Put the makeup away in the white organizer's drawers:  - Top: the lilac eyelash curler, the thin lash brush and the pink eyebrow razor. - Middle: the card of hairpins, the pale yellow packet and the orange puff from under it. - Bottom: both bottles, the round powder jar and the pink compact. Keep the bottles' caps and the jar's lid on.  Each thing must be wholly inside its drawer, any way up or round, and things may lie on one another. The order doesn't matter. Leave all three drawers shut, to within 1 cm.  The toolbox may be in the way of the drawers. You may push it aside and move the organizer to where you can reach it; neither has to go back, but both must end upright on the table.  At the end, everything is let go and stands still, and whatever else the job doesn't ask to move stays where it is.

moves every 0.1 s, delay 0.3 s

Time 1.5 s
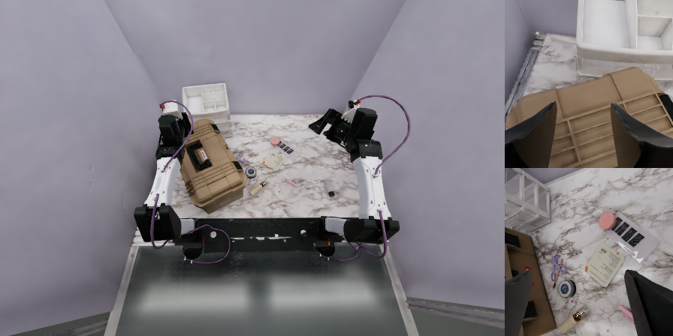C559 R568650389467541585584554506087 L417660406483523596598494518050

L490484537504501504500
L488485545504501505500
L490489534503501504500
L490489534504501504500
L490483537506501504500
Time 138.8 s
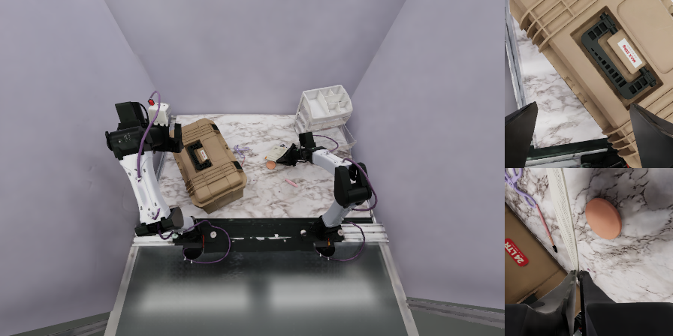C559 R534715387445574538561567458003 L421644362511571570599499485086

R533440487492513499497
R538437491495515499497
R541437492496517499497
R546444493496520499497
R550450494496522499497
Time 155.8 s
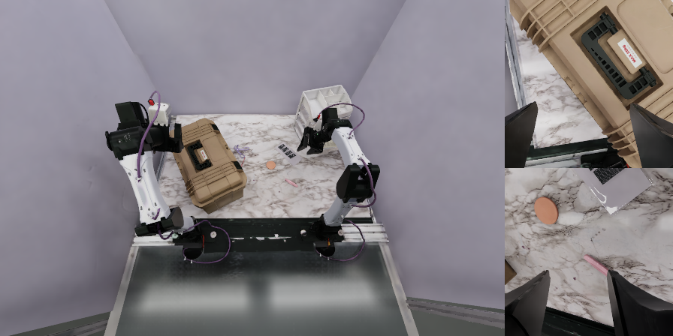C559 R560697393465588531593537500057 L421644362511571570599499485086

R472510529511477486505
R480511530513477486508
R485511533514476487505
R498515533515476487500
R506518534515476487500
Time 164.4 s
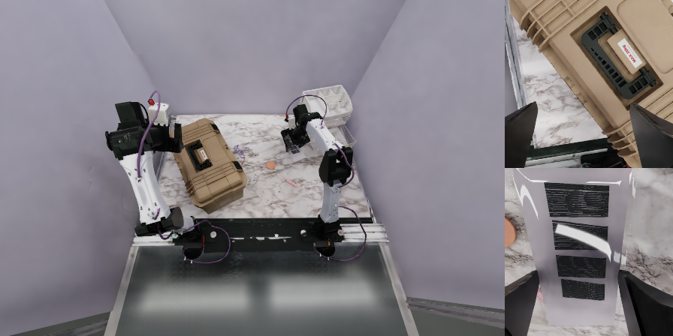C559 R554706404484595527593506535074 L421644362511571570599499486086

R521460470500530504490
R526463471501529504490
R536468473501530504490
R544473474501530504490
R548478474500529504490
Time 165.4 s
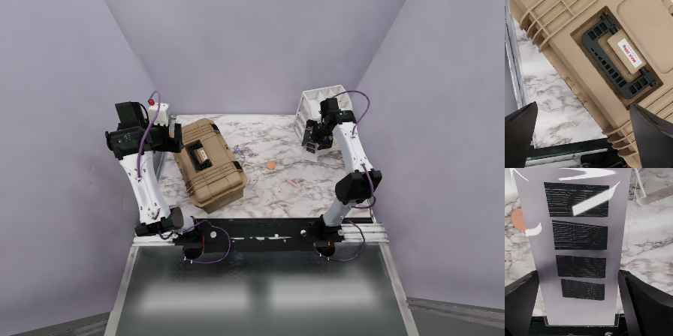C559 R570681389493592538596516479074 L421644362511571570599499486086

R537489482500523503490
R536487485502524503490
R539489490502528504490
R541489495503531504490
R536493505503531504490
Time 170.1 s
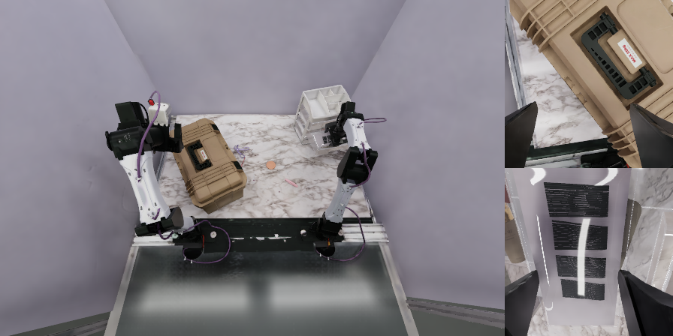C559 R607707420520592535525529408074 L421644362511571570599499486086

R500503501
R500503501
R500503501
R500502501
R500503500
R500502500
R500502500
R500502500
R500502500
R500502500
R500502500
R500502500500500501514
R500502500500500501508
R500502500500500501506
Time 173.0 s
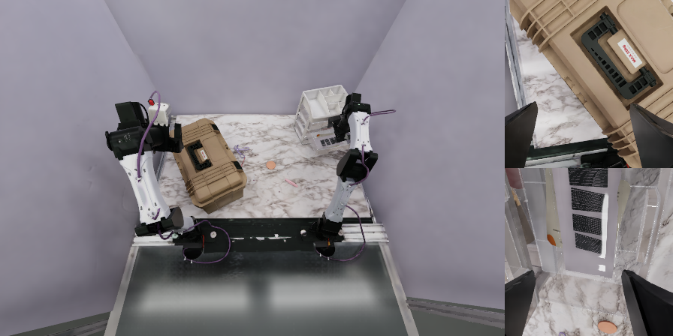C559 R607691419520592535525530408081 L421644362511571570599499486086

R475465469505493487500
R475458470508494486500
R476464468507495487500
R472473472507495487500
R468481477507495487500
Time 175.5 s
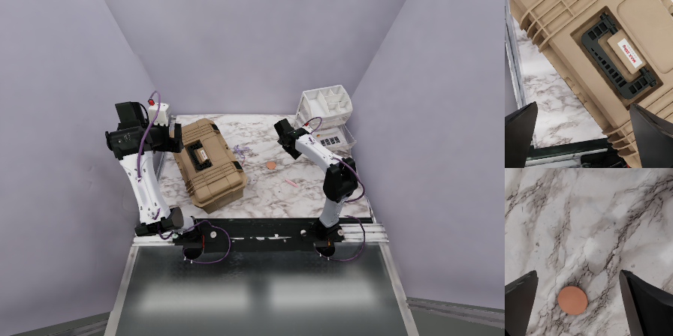C559 R549703399537576554568517429077 L421644362511571570599499486086

R477512497505496491500
R477510498506497492500
R472511499507496492500
R473511499506496492500
R475513498505495493500
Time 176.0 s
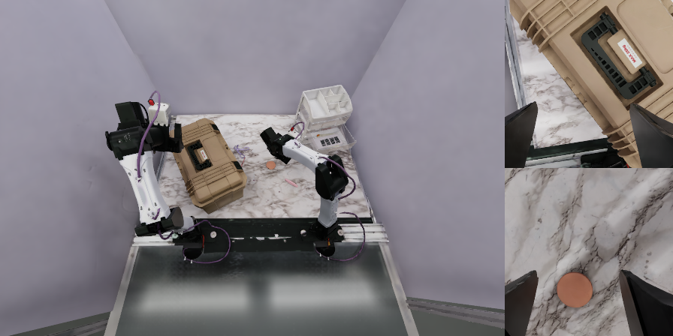C559 R538711397539572558576512436077 L421644362511571570599499486086

R483510500506497494500
R488507501506498495500
R494509498504499493500
R498510495502499493500
R500509494501499493500
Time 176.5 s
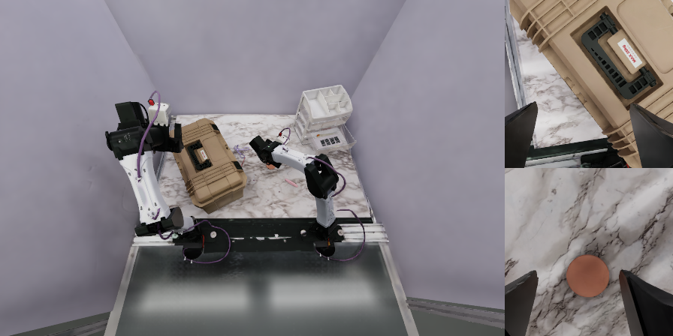C559 R527719396537569562581509442077 L421644362511571570599499486086

R502507494501500493500
R503504495502500493500
R502504495502500493500
R503503495502500493500
R503503495501500493500
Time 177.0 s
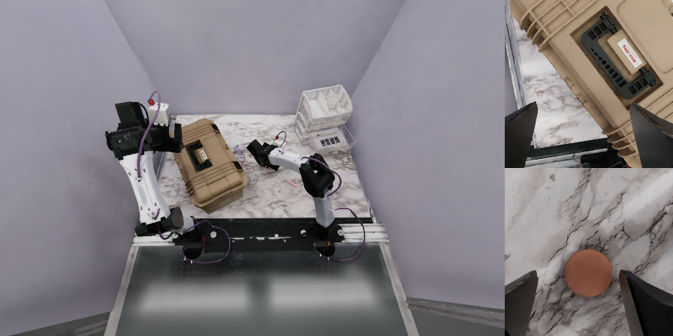C559 R526724394538569562582505444077 L421644362511571570599499486086

R504501496502500494500
R504499497502500494500
R504497498503500495500
R503495499503501495500
R504495499503501495500
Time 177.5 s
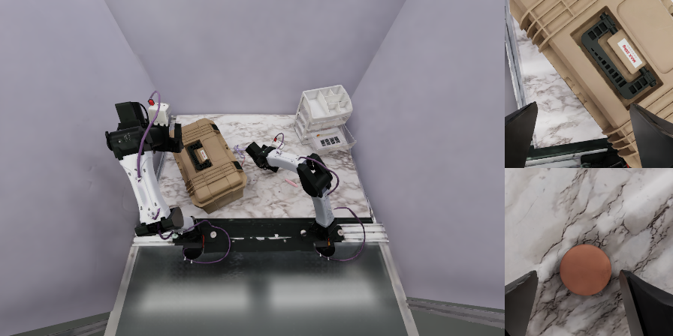C559 R526727393539569561583502444077 L421644362511571570599499486086

R504495498503501495500
R503495499502501496500
R504496499501501497500
R504497499
R502498500
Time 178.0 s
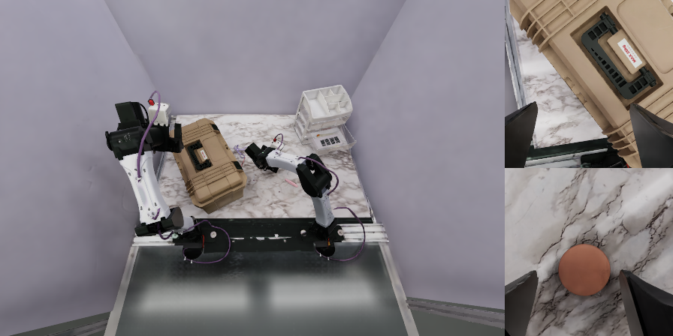C559 R526727393540568562583502445077 L421644362511571570599499486086

hold
hold
R498499501
R498498502
R498499502
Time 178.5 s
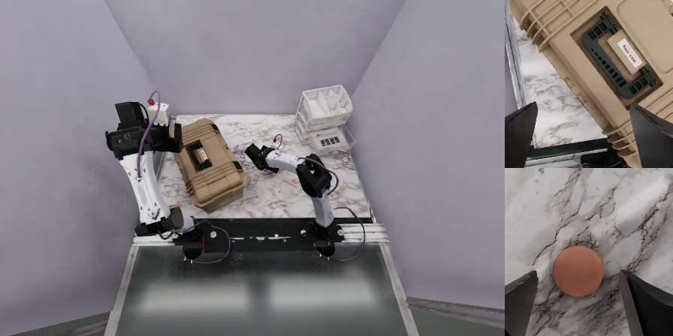C559 R527726392542566562583499444077 L421644362511571570599499486086

R498499502
R497499501
R497499501
R498499501
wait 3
R495502504502499502500
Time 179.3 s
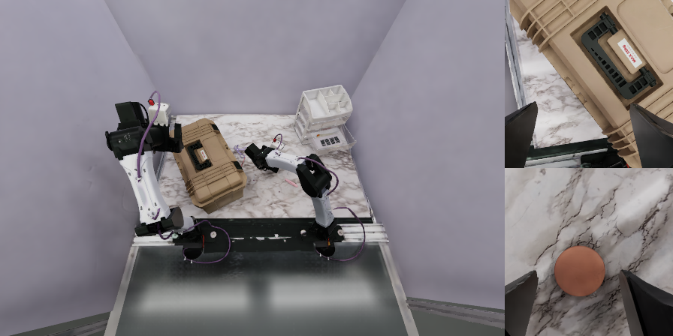C559 R527726392542566562583500444077 L421644362511571570599499486086

R491503509504498504500
R494512508503499503500
R500521504
R504528497498500499500
R507532491496500497500
R506527490496499497500
R506522490496499497500
R505517491497499498465
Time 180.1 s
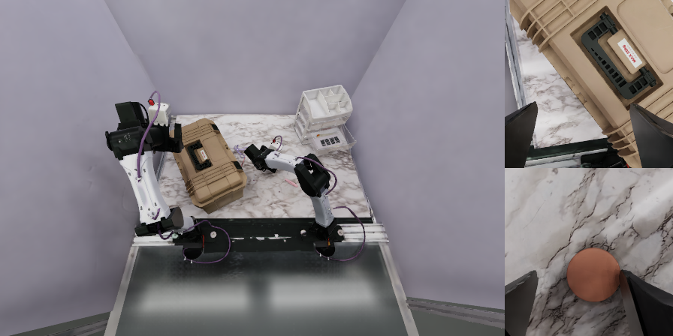C559 R525730394540565564583504444077 L421644362511571570599499486086

R505517491496499498465
R504516491496499499475
R503516491496499499489
R504516491496499499489
R504516491496499499490
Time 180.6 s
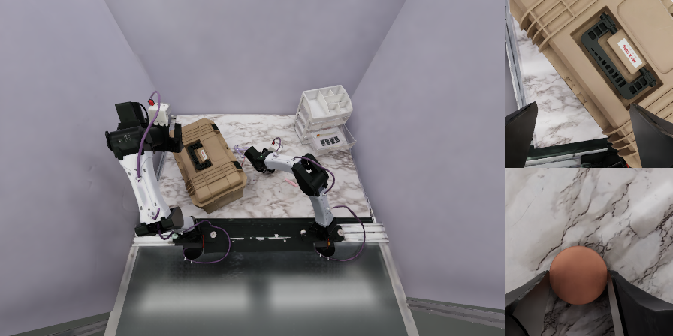C559 R525732394541564565583503444053 L421644362511571570599499486086

R507508491494499498490
R510500489491499497490
R517490484488499495490
R523480479485500493490
R514463488491500497490
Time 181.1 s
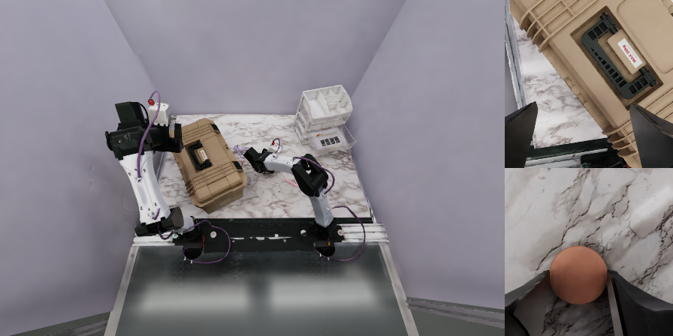C559 R525732394542562566583503444053 L421644362511571570599499486086

R502446501498500503490
R496448508503500505490
R495454510505500506490
R501467505503500504490
R504477502
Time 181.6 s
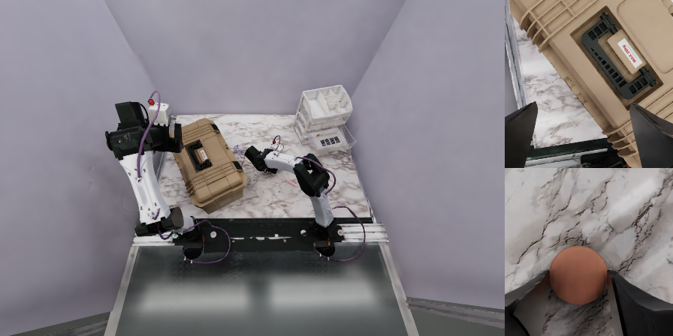C559 R528728391544567560583495445053 L421644362511571570599499486086

R504479502
R504478503
R502479503
R500483504503500501490
R499490503
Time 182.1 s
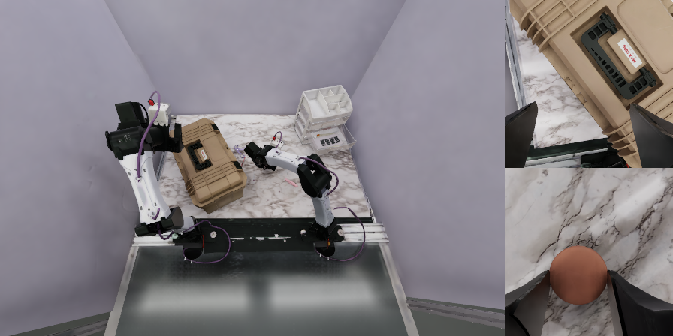C559 R527723392542567561583498444053 L421644362511571570599499486086

hold
R501503499
R501503499
R500503500
R500503500
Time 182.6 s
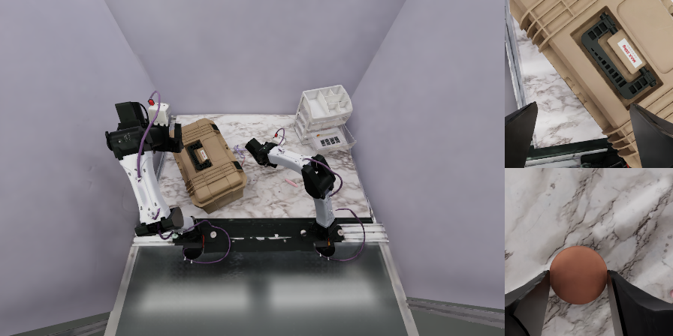C559 R527717393541567562583501444053 L421644362511571570599499486086

R500503500
R500503500
R500503500
R500503500
R501503500
R501503500
R501503500
R500503500
R500504500
R500504500
R500503500
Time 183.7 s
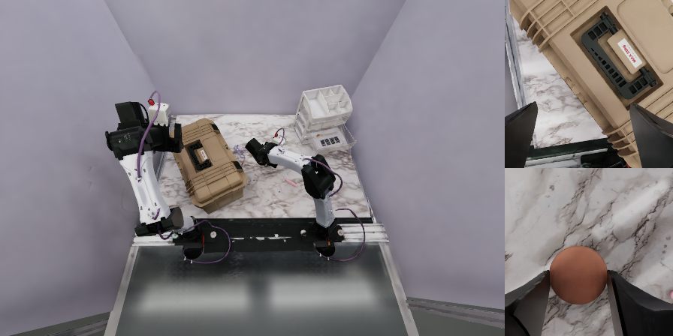C559 R527717393542566563583501444053 L421644362511571570599499486086

hold
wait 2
R503492506499491500490
R507484513499483500490
R510478514498475500490
R512468515497472502490
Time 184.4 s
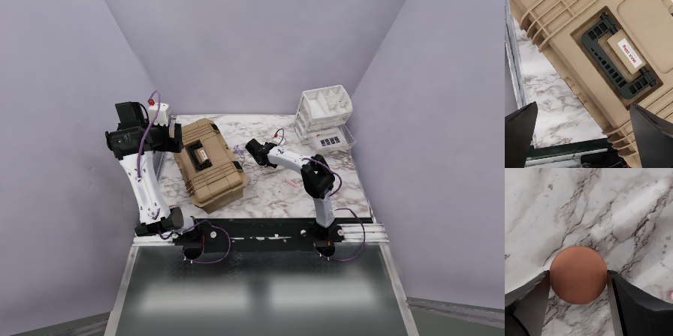C559 R527718393542566563583500445052 L421644362511571570599499486086

R516458516499469504490
R521455514499467505490
R527461510498468504490
R529464508499469504490
R524468506499471504490
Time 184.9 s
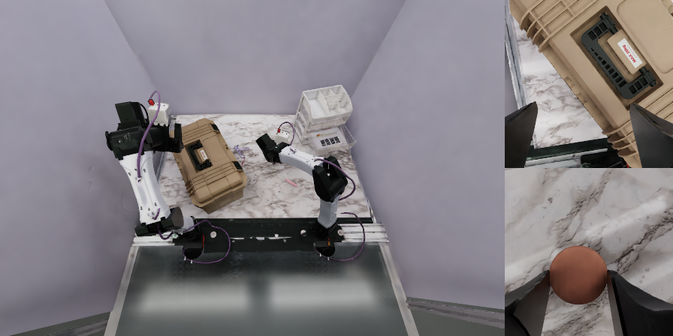C559 R536712397527568568595494469052 L421644362511571570599499486086

R523473502499471504490
R523473501500471505490
R525473500501472505490
R527472502502472506490
R526471503503472506490
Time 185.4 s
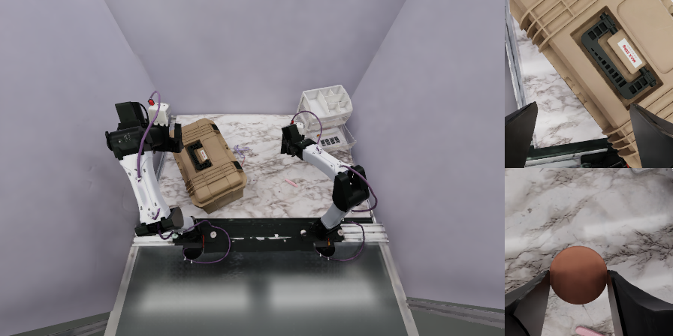C559 R551703399511572569599494491052 L421644362511571570599499486086

R525473503503473506490
R525474504503473505490
R524471508504473505490
R524467513506474506490
R523469520507477505490
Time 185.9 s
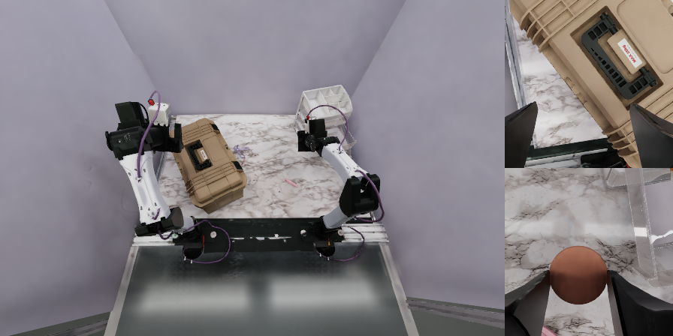C559 R570699401494575566599496513052 L421644362511571570599499486086

R522477523506479505490
R520482524505481504490
R511483518505484505490
R512482521507487504490
R514481524509489504490
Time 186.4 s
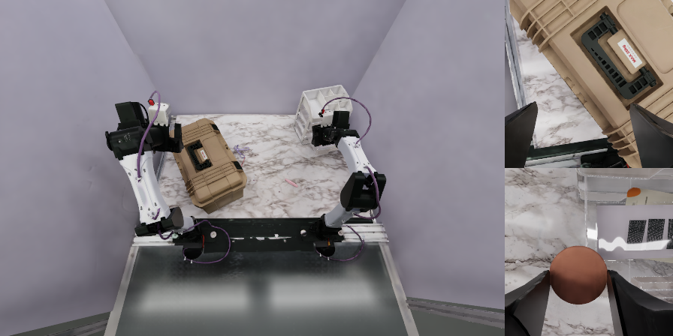C559 R585693408482573566596498529052 L421644362511571570599499486086

R521481531511491503490
R518483526511493503490
R515492525511494503490
R511497528513495502490
R505508525513495503490
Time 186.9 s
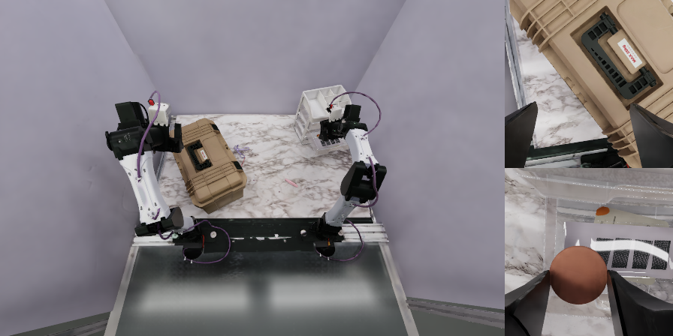C559 R596692416480572567595497532052 L421644362511571570599499486086

R501517518510495503490
R496521510507494504490
R492517506505494504490
R492511506506494504490
R491507504505494504490
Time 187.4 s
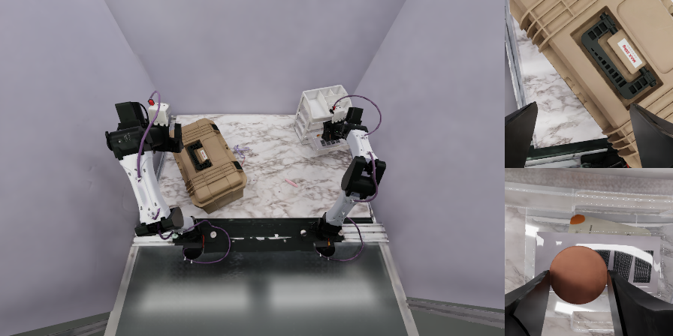C559 R600701420481570569595495531052 L421644362511571570599499486086

R491504504505495504490
R491502505505495505490
R491502505505495505490
R490503504504494505490
R489503503503494505490
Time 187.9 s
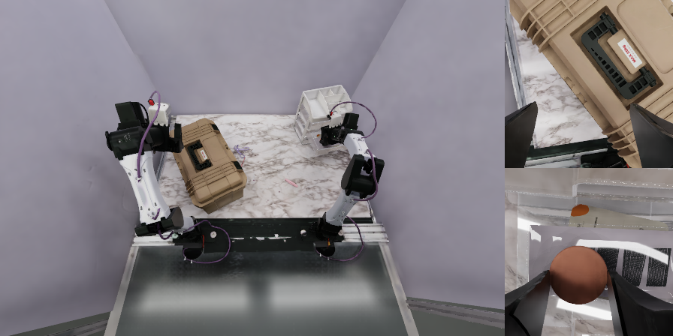C559 R600707419480571568595496532052 L421644362511571570599499486086

R488503502503494505490
R489500502503494505490
R489498503504494505490
R489495505504494505490
R489495505504494505490
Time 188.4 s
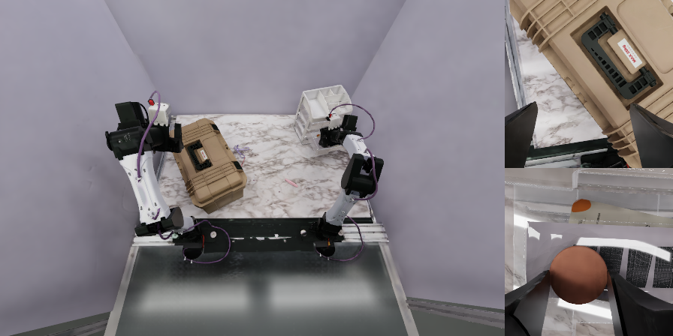C559 R599710418480572566595497532052 L421644362511571570599499486086

R489495505505494505490
R489494505505494505490
R490494505505495504490
R492495503504496503490
R494496502502497502490
R496497500
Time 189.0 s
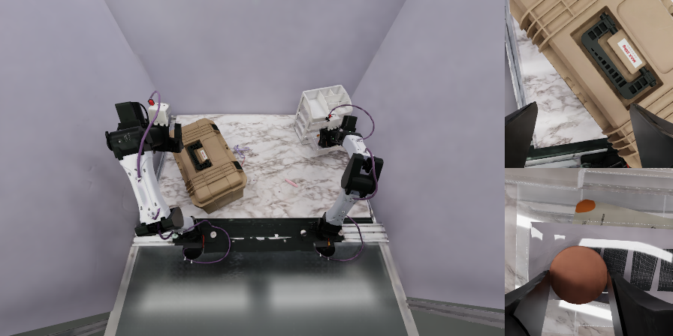C559 R598710419477571567594499534052 L421644362511571570599499486086

R498497500
R500497500
R501497500
R501497500
R501497500
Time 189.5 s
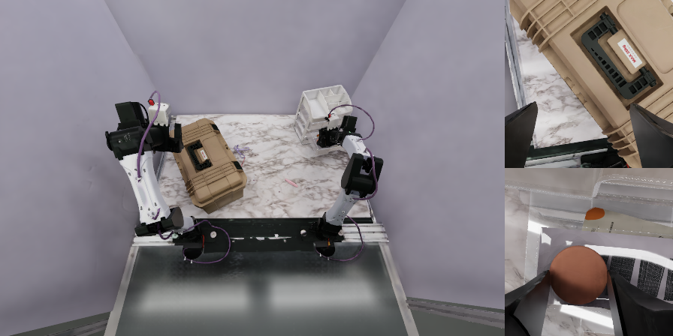C559 R596710419474569568593500536052 L421644362511571570599499486086

R501497500
R501497500
R501497500
R501498500
R501498500
R501497500
R501497500
R501497501
R501497501
R501497502
R501498501
R501498501
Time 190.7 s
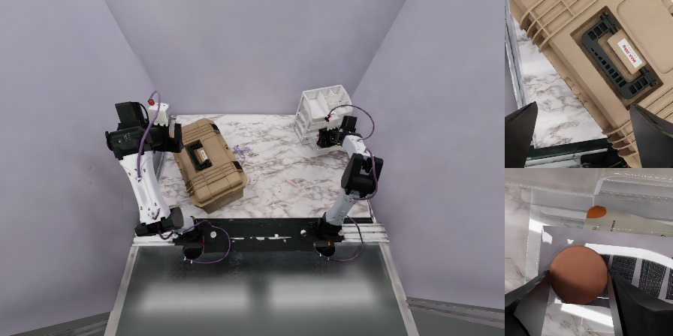C559 R596710419473569567593501536052 L421644362511571570599499486086

hold
hold
R500499500501500500514
R500499501501500500511
R500499500501500500509
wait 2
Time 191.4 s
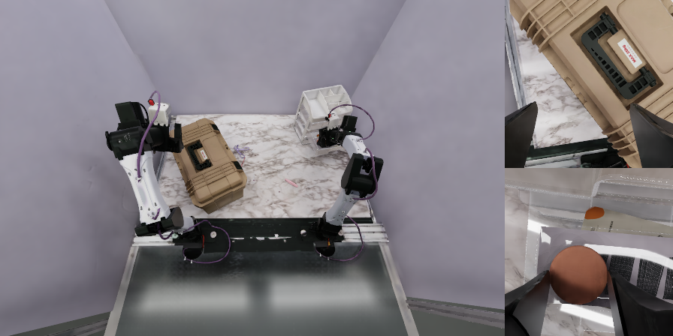C559 R597710419474569567593500536064 L421644362511571570599499486086

hold
R499495497499500501500
R498492493497500501500
R496488486493500502500
R495485481489500503500
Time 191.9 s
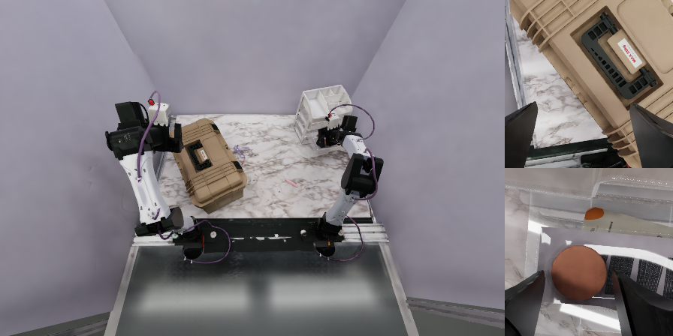C559 R597710419474569568593500536063 L421644362511571570599499486086

R496469486493500503500
R497457491496500503500
R499451504506500502500
R501449517514499501500
R501450522519499501500
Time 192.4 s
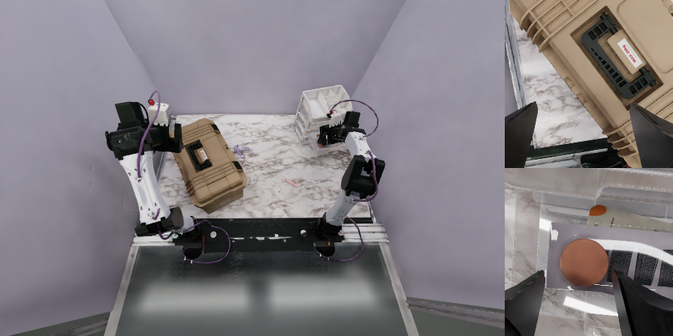C559 R596700417473571565593502536063 L421644362511571570599499486086

R502447529523498501500
R502464510521499503483
R502481488517500505483
R501499468513501507488
R501506472508501507500
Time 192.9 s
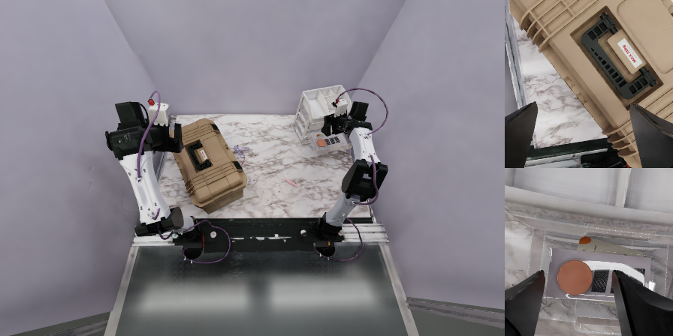C559 R597682424474556578593492537058 L421644362511571570599499486086

R501507475509501507477
R501508473511501507477
R502513463512502507483
R502507470511501506500
R504507476512502505500
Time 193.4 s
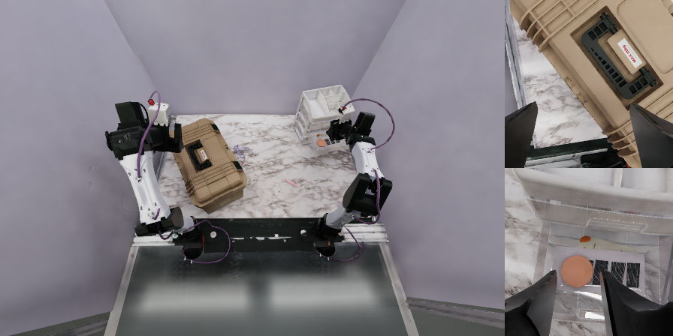C559 R598681413474545585594490534032 L421644362511571570599499486086

R506515479510502504500
R508532472507504505500
R506529477504503504500
R504530485502503505500
R502532491500503505500
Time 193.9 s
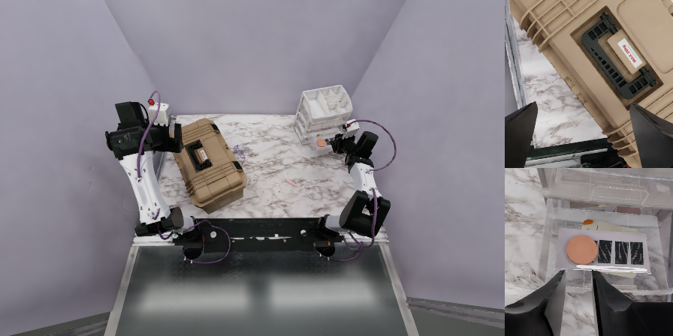C559 R600686399476533591595489528023 L421644362511571570599499486086

R502545491496504507500
R502542491495504507500
R501537503494504507500
R499533515494504507500
R495525529497503507500
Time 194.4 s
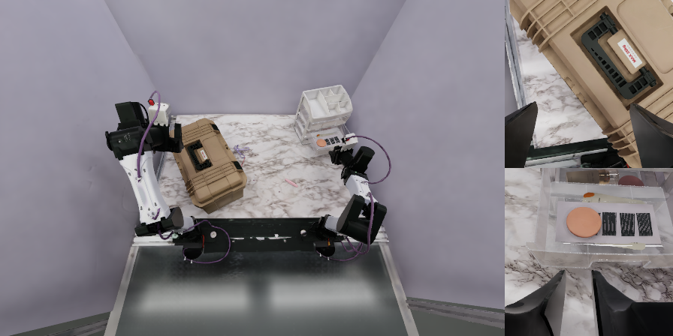C559 R601698392479531593597492524023 L421644362511571570599499486086

R490516538499502506500
R494504533502502504500
R497494539506503503500
R497494542507503503500
R494499549507502504500
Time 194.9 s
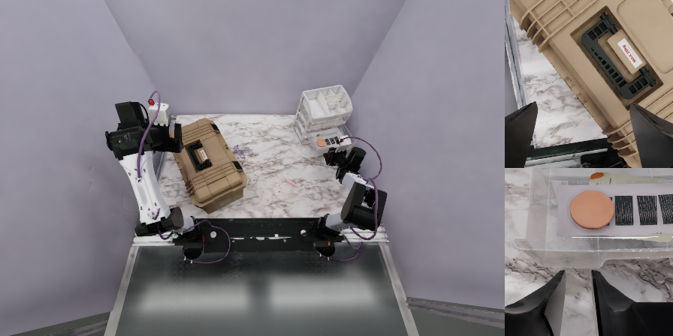C559 R597706399478535591597498524023 L421644362511571570599499486086

R490501551507502504500
R491502549507502505500
R492502545506502505500
R495501537505502504500
R496502531504502504500
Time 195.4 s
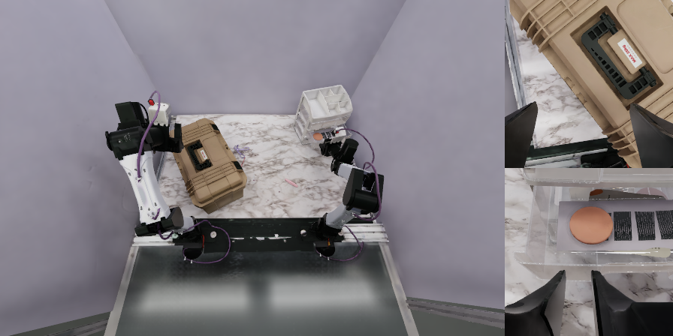C559 R594705413478528593597497524023 L421644362511571570599499486086

R497503526503502503500
R497504524503502503500
R498505518502502503500
R498507515501501503500
R498508514
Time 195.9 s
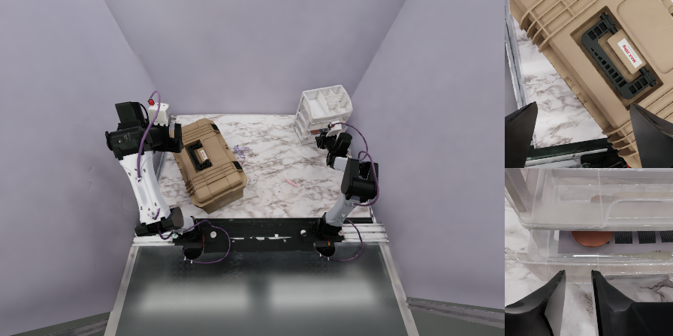C559 R591705425476522595597498525023 L421644362511571570599499486086

R497510515
R496511514
R495512513499500502500
R495513513498499503500
R497512511
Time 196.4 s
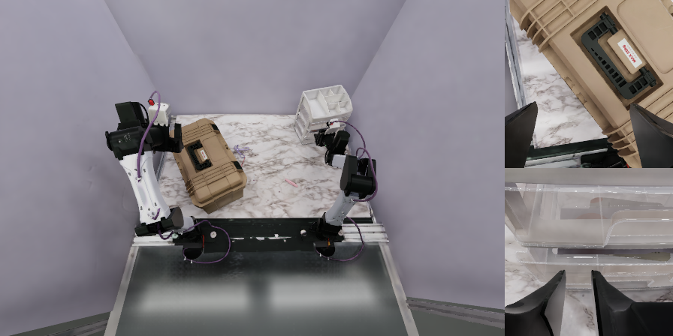C559 R590705428477521595597498524023 L421644362511571570599499486086

R498512508498500503500
R498512505498500503500
R498512504498500503500
R499512504498500503500
R498512504498500503500
